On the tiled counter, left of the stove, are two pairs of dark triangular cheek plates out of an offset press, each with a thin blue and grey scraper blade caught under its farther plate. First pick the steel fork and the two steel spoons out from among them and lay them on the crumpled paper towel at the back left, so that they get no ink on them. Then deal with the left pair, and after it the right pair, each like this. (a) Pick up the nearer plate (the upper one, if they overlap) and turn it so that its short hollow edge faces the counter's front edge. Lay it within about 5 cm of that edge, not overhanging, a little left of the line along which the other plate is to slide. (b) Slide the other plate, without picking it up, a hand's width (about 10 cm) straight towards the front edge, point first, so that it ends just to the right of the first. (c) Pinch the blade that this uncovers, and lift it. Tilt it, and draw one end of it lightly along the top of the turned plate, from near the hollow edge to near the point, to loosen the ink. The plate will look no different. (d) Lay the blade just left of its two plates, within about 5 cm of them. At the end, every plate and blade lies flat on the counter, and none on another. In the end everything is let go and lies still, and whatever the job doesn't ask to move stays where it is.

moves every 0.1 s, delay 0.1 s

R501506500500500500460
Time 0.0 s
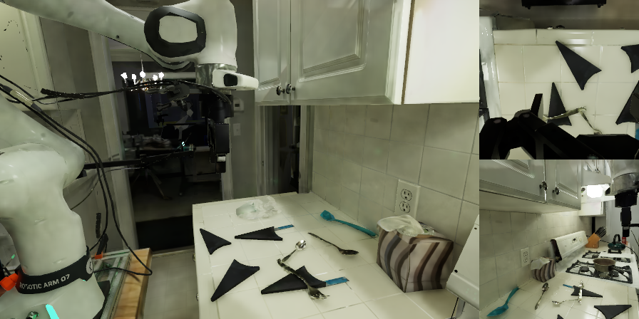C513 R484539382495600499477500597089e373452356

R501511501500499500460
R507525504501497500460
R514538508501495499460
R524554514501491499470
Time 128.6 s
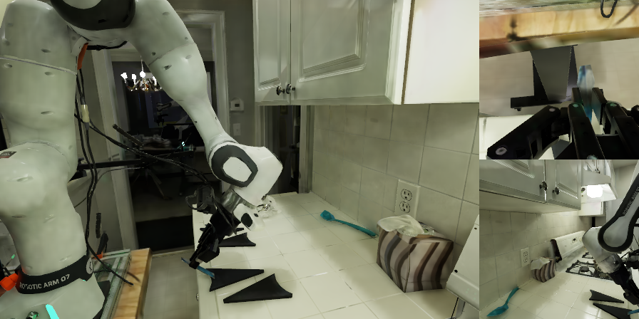C513 R464602387438578489484501599017e434456374

R505510501
R511510502
R517509504
R525510505
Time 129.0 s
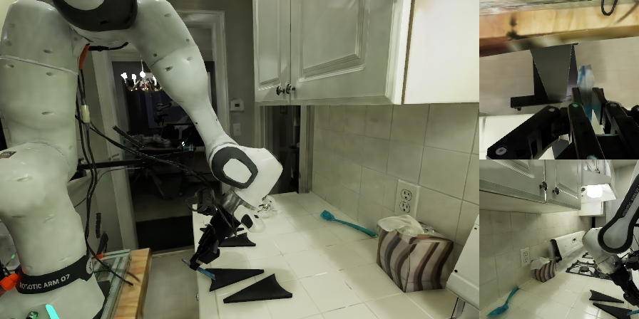C513 R464603387438578489484501599017e435456374

R529510505
R531509505500499503490
R531509505500499504490
R531508505500499505490
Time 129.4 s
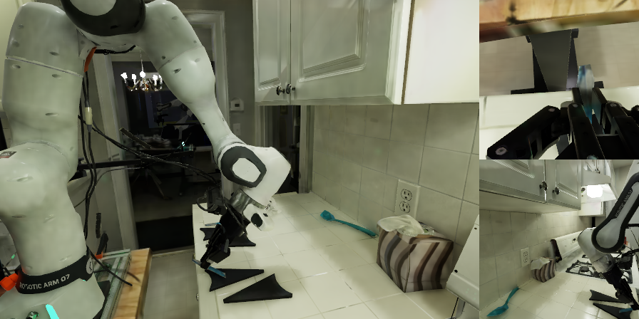C513 R471604389440579490484501599017e438458375

R531507505500499505490
R531507504501499505490
R530507504501499505490
R530506504501499505490
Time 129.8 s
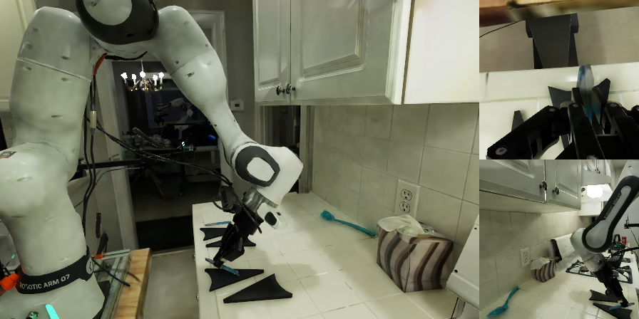C513 R480605390440579489484501599017e443461377

R529506504501499505490
R527505504501499505490
R525504504501499505490
R519503503501499505490
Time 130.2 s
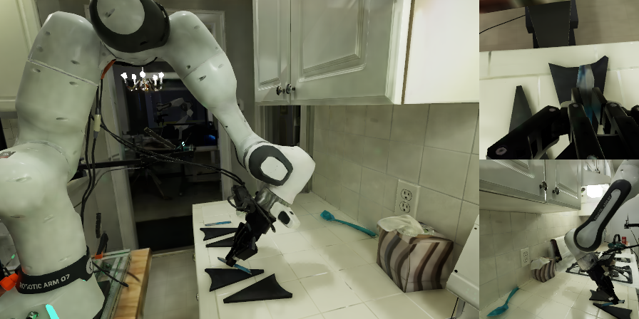C513 R488605391440579489484501599017e447465378

R514502502501499505490
R508503501501499506490
R504503500501499505490
R502503500501499505490
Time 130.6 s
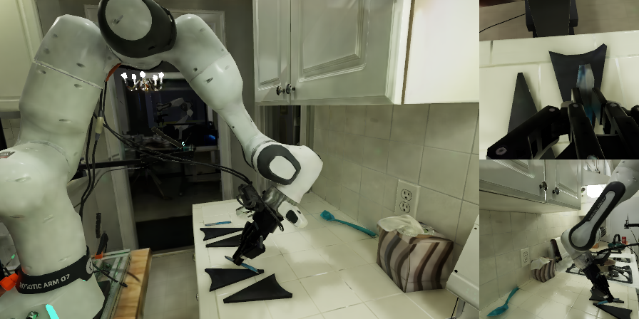C513 R492605392440579489485502599017e450467379

R501503500501499505490
R501503500501498505490
R500503500501499505490
R501503500501499504490
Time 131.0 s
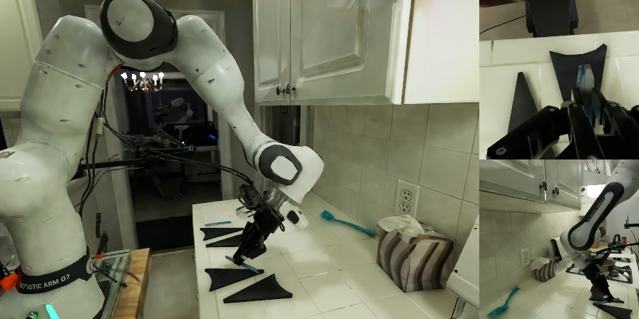C513 R492604392439578489484501599017e450467379

R501504501
R500504501
R500505502
R499505502
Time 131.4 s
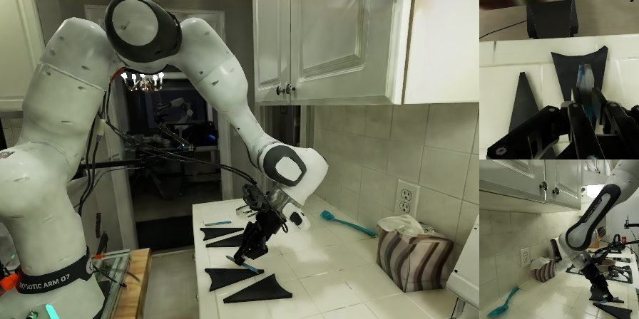C513 R492604392436576489483500599017e452469379

R499505502
R499505502
R498503504501500497490
R496500506501500495490
R492501511502501489490
R488501517503501483490
R480500524504502474490
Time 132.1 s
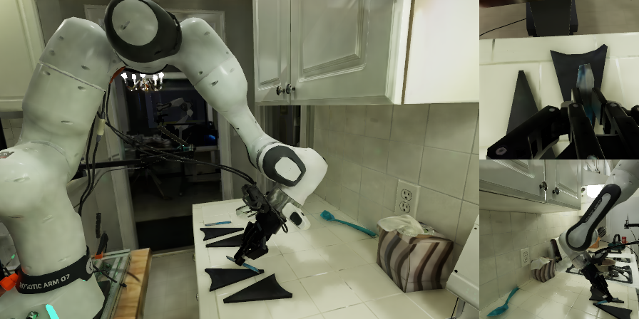C513 R493605392439578489483500599017e450468379

R473496529505503469490
R467493531506504466490
R463490530506505465490
R464494524506505469490
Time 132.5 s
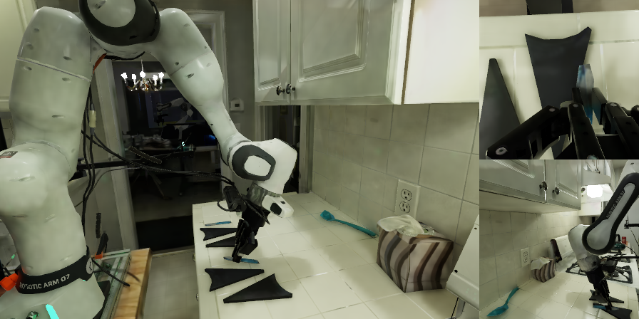C513 R490608401462592493482500598017e440460378

R467499517505505473490
R475505509503504480490
R483510504502503485490
R490509501502503490490
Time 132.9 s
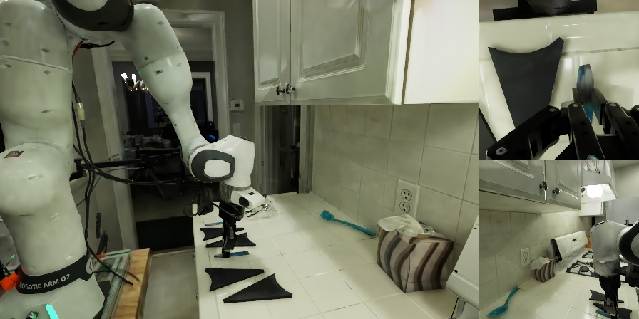C513 R483611407484599497484500599017e430454377

R494508500502503493490
R496505500501503495490
R497504501501503497490
R497503501501503497490
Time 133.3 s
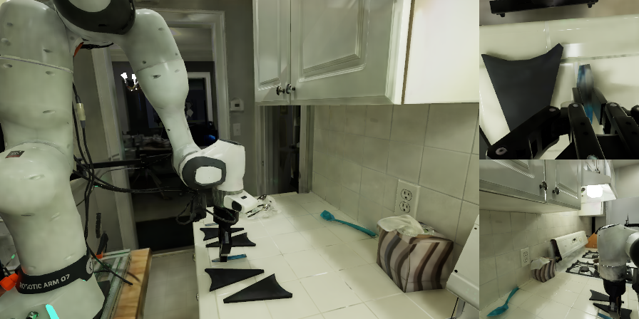C513 R482614407488599498484500599017e430455377

R498502502501503497490
R498502502501503497514
R498501502501503497513
R499500503501503497513
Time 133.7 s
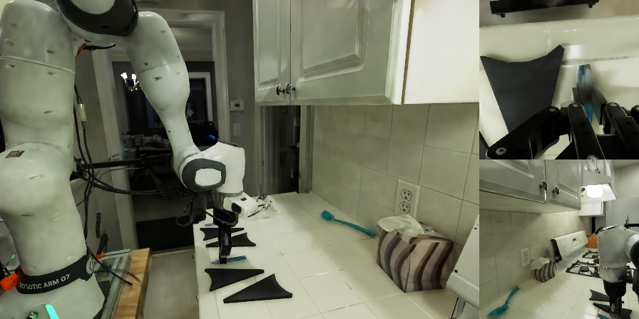C513 R481615407488599498485500599021e431455378

R499500503501503497505
R499499503501503497500
R499499503501503497500
R498499502501502497500
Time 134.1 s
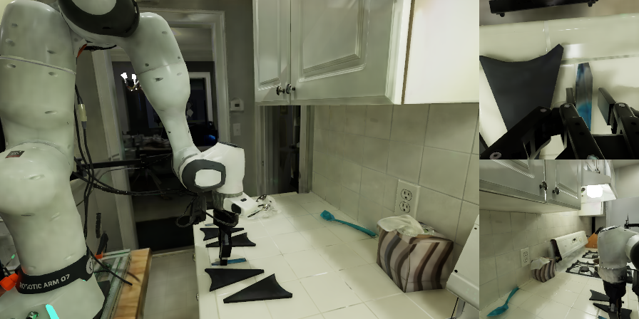C513 R482615407489599498485500599030e431455378

R496499501
R496498500
R497498499
R499497499
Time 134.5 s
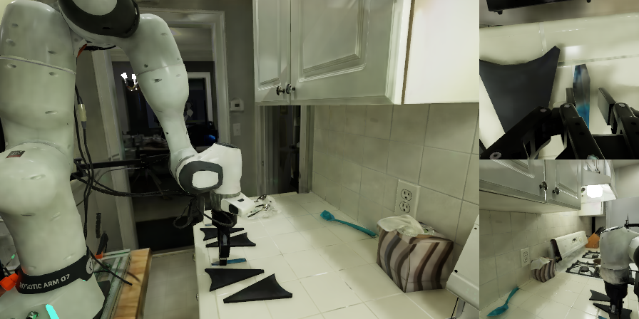C513 R481616407491600499487500599030e431455378

R500496499
R501496499
R500497499
R500498499
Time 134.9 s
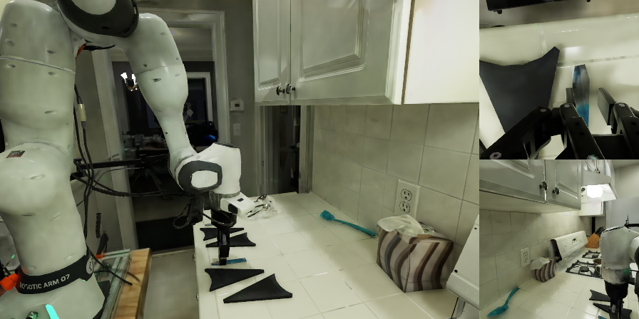C513 R481615408492600499487500599030e431455378

hold
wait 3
R500494499
R500487499
R500471499
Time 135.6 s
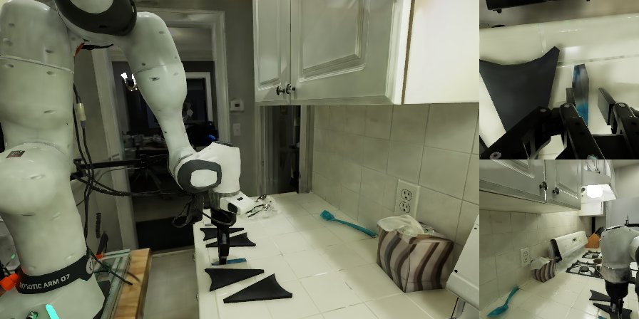C513 R481614408492600499487500599030e429454377

R499457499
R497439500
R495427501500499499500
R492418503500498498540
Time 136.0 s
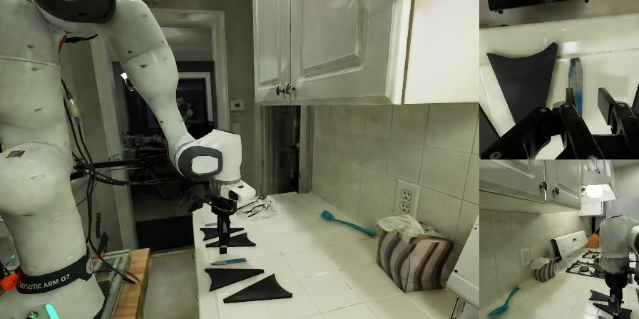C513 R482604408491600499487499599030e420451372

R488413505500497497540
R484414507500495496540
R482416510500495494540
R483425510500495494537
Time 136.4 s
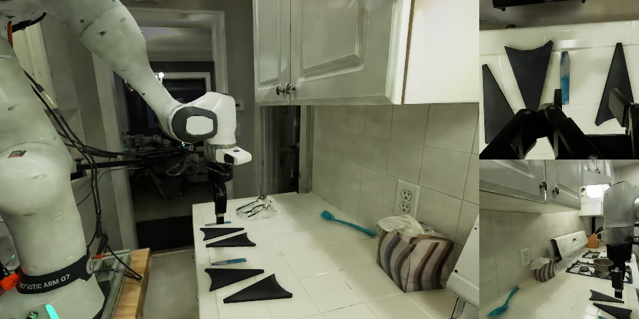C513 R480580411494600500483499599058e400447361

R485433509500496495527
R489449506499497497517
R494462504499498498508
R497478503
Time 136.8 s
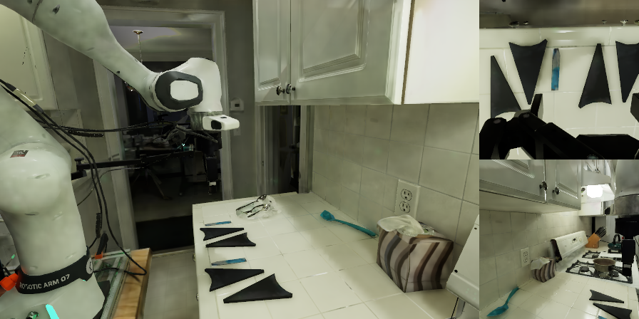C513 R476561413500600502479498598089e384449351

R500489502
R501496502
R501498502
R501498502
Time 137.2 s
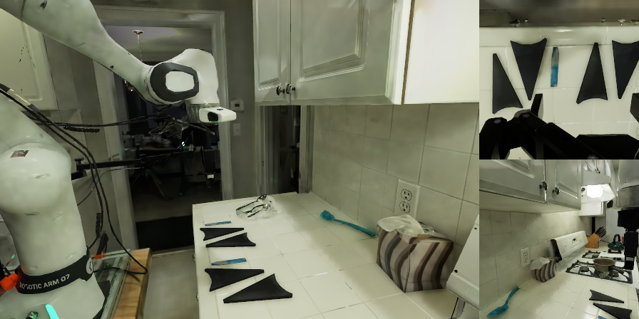C513 R475557413501600502479498598089e381450349

R501498503
R502498503
R503499503
R503501502
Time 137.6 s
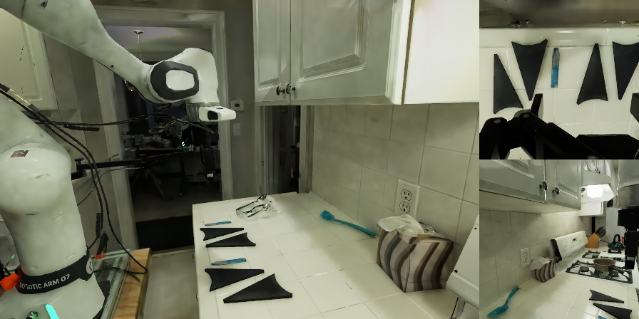C513 R475556413501600501478499598089e381450350

R502502501
R501502500
hold
hold
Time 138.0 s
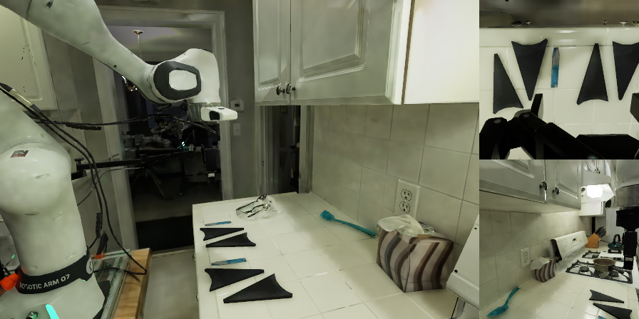C513 R475557414500600500478500598089e382449350

hold
hold
hold
hold
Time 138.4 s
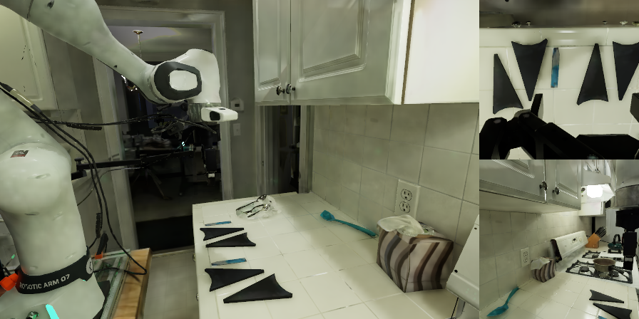C513 R475557414500600500478500598089e382449351

hold
hold
hold
hold
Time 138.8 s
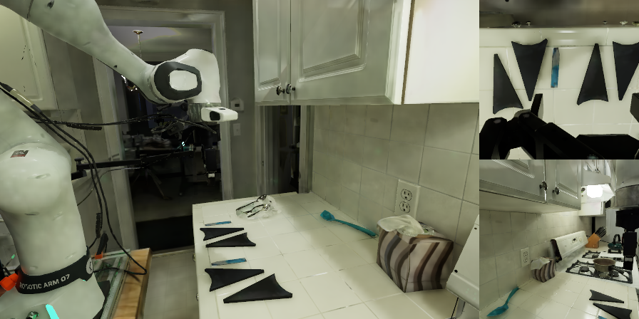C513 R475557414500600500478500598089e382449351

hold
hold
hold
hold
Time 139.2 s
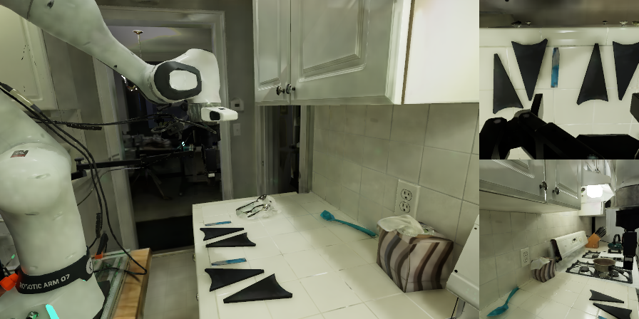C513 R475557414500600500478500598089e382449351

done
